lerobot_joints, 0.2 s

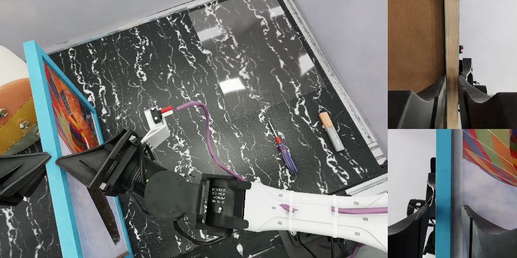R joints 63 95 71 20 23 90, 280 155 326, 78 63 -4, -1 -4 -100, 42. L joints 13 70 54 10 72 -84, 304 203 333, 52 -86 -3, 2 -2 100, 15. Camera 142 2 757, 27 -10 -96, -35 -94 0
{"right_j1.pos": 62.6, "right_j2.pos": 94.7, "right_j3.pos": 71.1, "right_j4.pos": 20.4, "right_j5.pos": 23.2, "right_j6.pos": 90.4, "right_grip.pos": 48, "left_j1.pos": 12.6, "left_j2.pos": 70.5, "left_j3.pos": 53.9, "left_j4.pos": 9.7, "left_j5.pos": 72.2, "left_j6.pos": -83.7, "left_grip.pos": 17}

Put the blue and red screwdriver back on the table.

{"right_j1.pos": 63.1, "right_j2.pos": 96.1, "right_j3.pos": 72.7, "right_j4.pos": 20.2, "right_j5.pos": 24.0, "right_j6.pos": 90.5, "right_grip.pos": 49, "left_j1.pos": 12.6, "left_j2.pos": 70.5, "left_j3.pos": 53.9, "left_j4.pos": 9.7, "left_j5.pos": 72.2, "left_j6.pos": -83.7, "left_grip.pos": 0}
